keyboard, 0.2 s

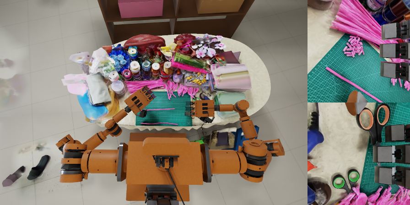R 336 1234 351, 22 96 16, 62 -1 -79, 41, tips -131 -52 133, -154 -108 118, -115 -125 124, -94 -153 115. L -59 1143 393, -11 99 6, 5 -6 100, 57, tips -135 57 130, -150 122 128, -127 150 128, -101 174 116. Camera 1271, 0 94 34, 100 0 0

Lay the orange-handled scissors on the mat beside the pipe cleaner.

R> a35 f2 w4 x1 L> x1
